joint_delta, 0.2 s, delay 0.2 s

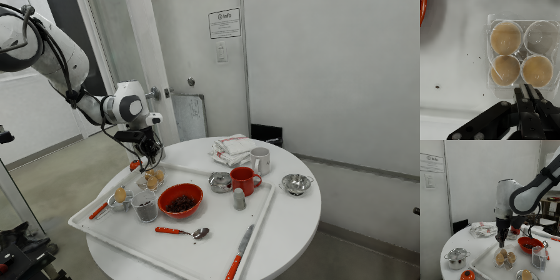R joints 14 51 2 -88 -4 140 12, 674 195 112, 1 -1 -100, -14 99 -1, 0. Camera 133 -518 585, 73 53 -43, 53 -84 -13

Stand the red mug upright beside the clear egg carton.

R493447507425508515501500
